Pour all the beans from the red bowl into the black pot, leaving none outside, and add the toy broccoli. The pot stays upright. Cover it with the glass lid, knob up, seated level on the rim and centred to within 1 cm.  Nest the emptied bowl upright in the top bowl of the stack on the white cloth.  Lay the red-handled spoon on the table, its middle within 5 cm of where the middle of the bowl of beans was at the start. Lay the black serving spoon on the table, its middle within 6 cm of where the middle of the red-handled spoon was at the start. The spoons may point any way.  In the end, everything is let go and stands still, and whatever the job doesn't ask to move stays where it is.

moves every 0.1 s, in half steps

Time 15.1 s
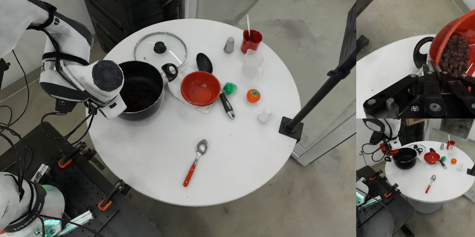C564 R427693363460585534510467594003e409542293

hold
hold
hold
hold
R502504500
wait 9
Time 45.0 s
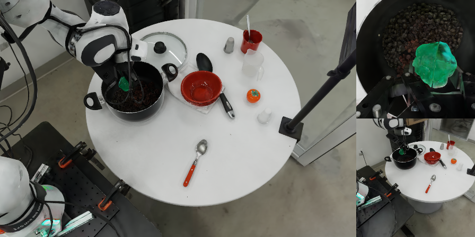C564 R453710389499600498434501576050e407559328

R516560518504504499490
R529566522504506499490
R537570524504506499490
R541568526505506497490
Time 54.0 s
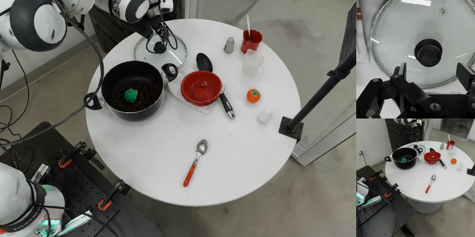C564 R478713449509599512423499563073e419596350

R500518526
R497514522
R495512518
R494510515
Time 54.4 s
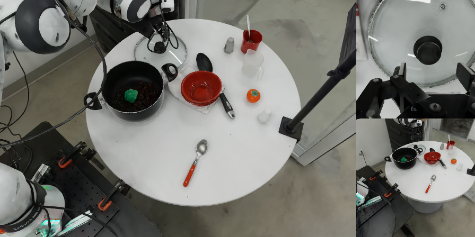C564 R479714451509599512422499563073e420599350

R494510513
R492510511
R495510509
R497508508
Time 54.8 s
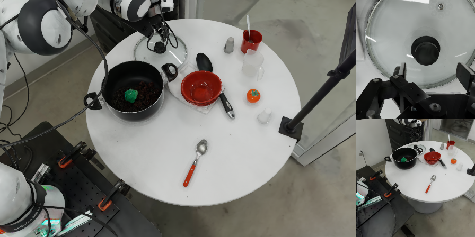C564 R478715452508599511422499563073e420600351

R499504504
hold
hold
hold
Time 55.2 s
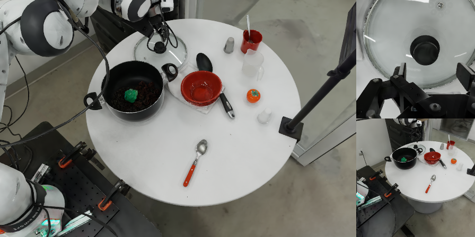C564 R478715453508599511422500563073e420602351

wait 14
R498520498
R500540500
R502556502
R507566505
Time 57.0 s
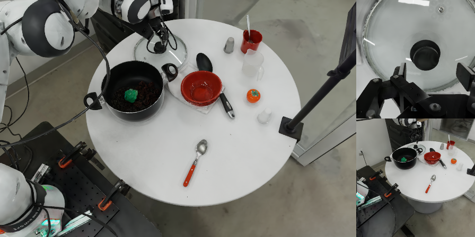C564 R477719451507599509422500563073e420603351

R510564512
R516552518
R516544527507500497500
R518536529507500495500
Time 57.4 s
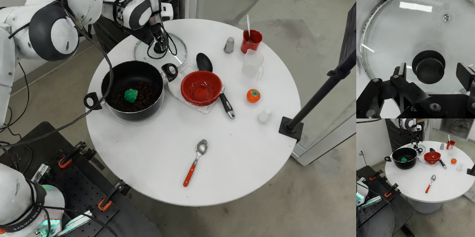C564 R477725450507599508422500563073e421607352

R518534529507500495500
R516534529507500495500
R516534527507500497500
R516534527507500497500
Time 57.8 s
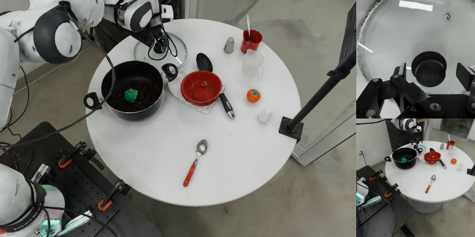C564 R477728451507599508422501562073e422610352

R517530525507500497500
R515524524507500497500
R515518522507500497500
R513514522507500497492
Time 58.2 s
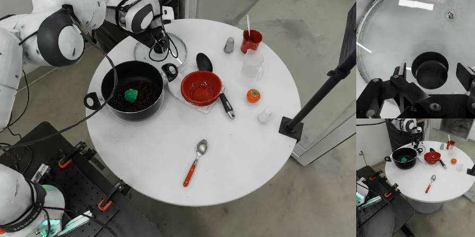C564 R478730451507599508422500562072e422612352

R513514522507500497492
R511512520507500497494
R508510515
R505506511
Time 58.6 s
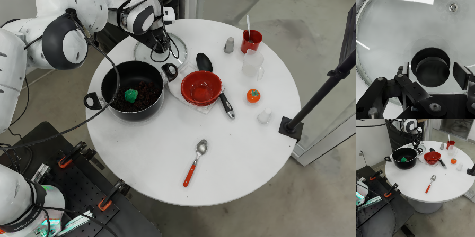C564 R479731453508599510422500562064e423615352

R501500506
R500496502
R500494500
R498496498
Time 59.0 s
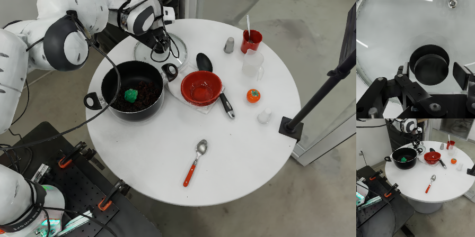C564 R480732454508599511422499562064e423616352

R499498496
R499498496498500500492
R499498496498500500492
R499498496498500500494
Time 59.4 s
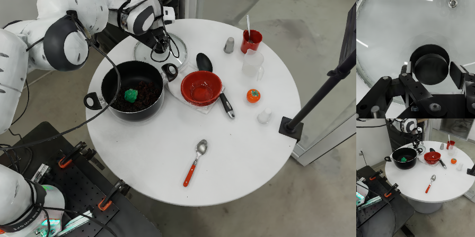C564 R480731454509599511422500562056e423616352

R499498496
R499498496
R499498496
R499498496
R499498496
R499498496
R499498496
R499498496498502500460
R497498495498502500460
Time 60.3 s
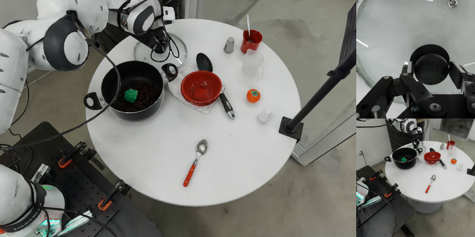C564 R480731454509599511422500563050e423616352

R497498495498500500460
R497498495498500500460
R497498495498500500460
R497498495498500500460
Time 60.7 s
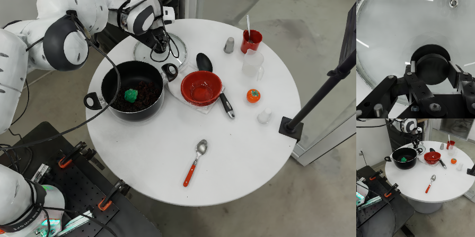C564 R480731454509599511422500563046e423616352

R499498496
R499500496
hold
hold
